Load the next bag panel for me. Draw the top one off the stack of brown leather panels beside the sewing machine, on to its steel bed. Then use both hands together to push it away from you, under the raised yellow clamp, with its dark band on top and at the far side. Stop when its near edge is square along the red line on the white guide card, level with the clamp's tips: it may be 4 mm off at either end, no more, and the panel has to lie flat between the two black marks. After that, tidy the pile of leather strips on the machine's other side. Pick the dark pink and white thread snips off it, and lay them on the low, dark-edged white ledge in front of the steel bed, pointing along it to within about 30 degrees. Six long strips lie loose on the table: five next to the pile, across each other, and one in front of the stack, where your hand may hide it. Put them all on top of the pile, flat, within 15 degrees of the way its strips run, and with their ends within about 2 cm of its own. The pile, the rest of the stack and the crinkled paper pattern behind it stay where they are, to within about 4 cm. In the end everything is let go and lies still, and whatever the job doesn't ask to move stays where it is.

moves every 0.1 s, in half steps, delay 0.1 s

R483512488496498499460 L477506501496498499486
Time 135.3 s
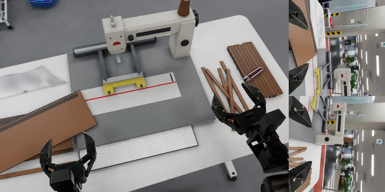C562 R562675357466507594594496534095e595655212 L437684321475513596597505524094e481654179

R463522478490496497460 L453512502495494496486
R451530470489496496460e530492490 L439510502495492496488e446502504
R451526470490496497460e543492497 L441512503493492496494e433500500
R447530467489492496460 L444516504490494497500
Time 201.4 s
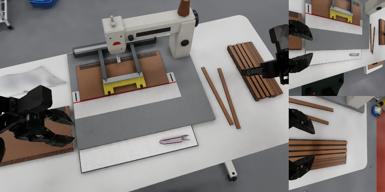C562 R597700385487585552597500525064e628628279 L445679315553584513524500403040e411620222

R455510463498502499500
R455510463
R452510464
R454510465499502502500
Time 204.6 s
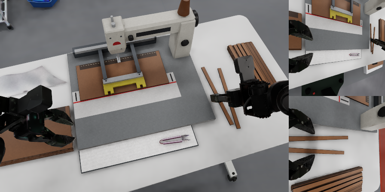C562 R571711366488585552598500522064e619644266 L445679315553584513524500403040e411620222

R502500494498502499489
R502496492498500499478
R501496490498498499483
R502498492500500500475
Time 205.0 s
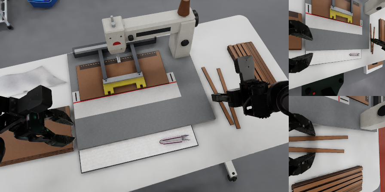C562 R571710365489585552598500521049e619644266 L445679315553584513524500403040e411620222

R502498492500500500482
R502500494498500499482
R502504494498500499489
R501504496498500499493
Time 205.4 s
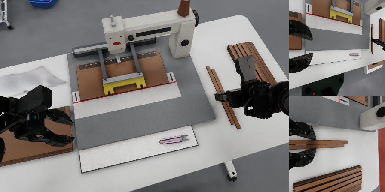C562 R571710365489585552598500521028e620644265 L445679315553584513524500403040e411620222

R501504496498500499495
R506458500498500499495
R511414504498500499495
R534392544506500502505
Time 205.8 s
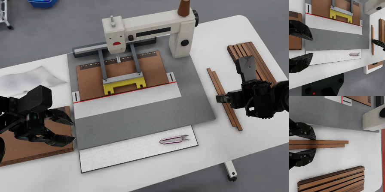C562 R572707362489586549598500522027e620643266 L445679315553584513524500403040e411620222

R557402568508502502500
R548444548
R518474524e516480515
R499494504e511488505
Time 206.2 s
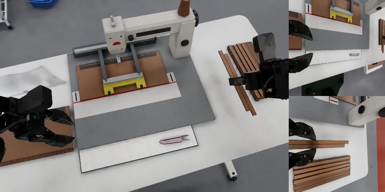C562 R579692370489585551598500521027e622638272 L445679315553584513524500403040e411620222

R503494505
R500492506
R500492506
R501494504
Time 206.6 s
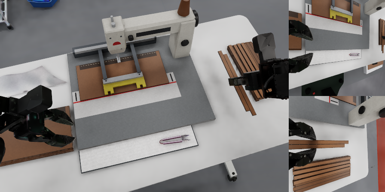C562 R579692370489585551598500521027e624637272 L445679315553584513524500403040e411620222

R501496503
R501496503
hold
hold
hold
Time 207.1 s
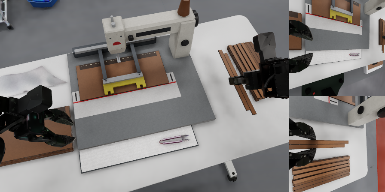C562 R580692371489585552598500521027e624637273 L445679315553584513524500403040e411620222

hold
R519500514
R537500528500498500500
R552500535
R553502533
R551502532e528460519
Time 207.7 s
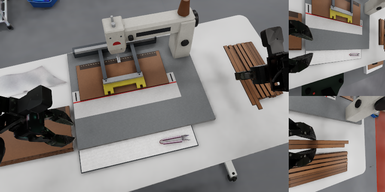C562 R586691376488585552598501522027e627633275 L445679315553584513524500403040e411620222

R551502532498498499500e525458520
R553504531
R553502533
R551502532
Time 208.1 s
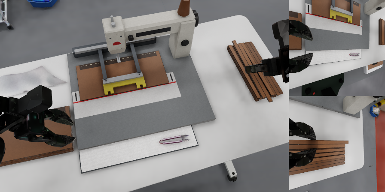C562 R596691383487585551597501523027e631626279 L445679315553584513524500403040e411620222

R551502532
R551502532499498497500
R551502532
R551502532
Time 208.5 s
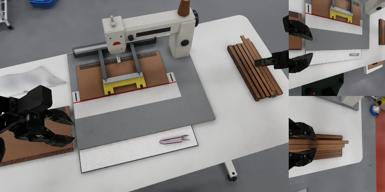C562 R606691390487585551597501524027e632620282 L445679315553584513524500403040e411620222

R551504532
R537524522
R523544513
R504562499
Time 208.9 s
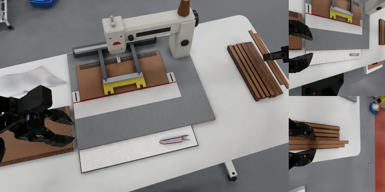C562 R615693396487585552597500524027e630617286 L445679315553584513524500403040e411620222

R499564496
R500554494
R501550490
R500528492498498499514
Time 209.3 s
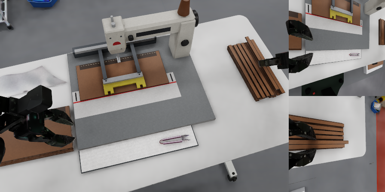C562 R615703397487585552597500524027e627620287 L445679315553584513524500403040e411620222

R499514491497498501511
R502506494500500500508
R503504497
R504472489498500499523
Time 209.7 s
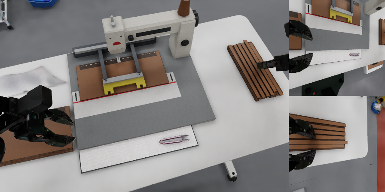C562 R615705396487585552597500525037e627620287 L445679315553584513524500403040e411620222

R504440480498500499523
R511424472502500501518
R514434456502500501507
R518444447
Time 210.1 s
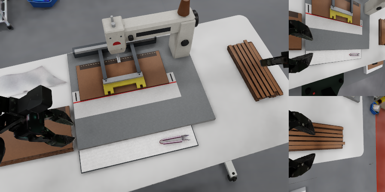C562 R615694392486585551597501524058e634618283 L445679315553584513524500403041e411620222

R517442447e543492457
R510466468e521498473
R504490489
R499504496
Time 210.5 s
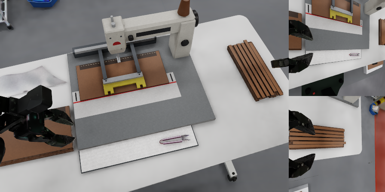C562 R618685384487585552597501524059e641616276 L445679315553584513524500403041e411620222

hold
hold
hold
hold
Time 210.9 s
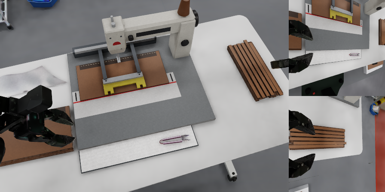C562 R618685384487585551597501524059e641616276 L445679315553584513524500403041e411620222

hold
hold
hold
hold
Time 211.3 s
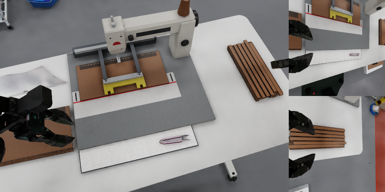C562 R618685384487585551597500524059e641616276 L445679315553584513524500403041e411620222

hold
hold
hold
hold
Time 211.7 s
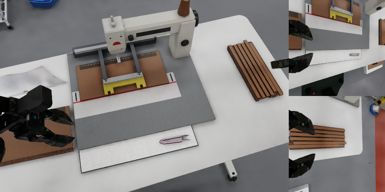C562 R618685384487585551597500524059e641616276 L445679315553584513524500403041e411620222

done
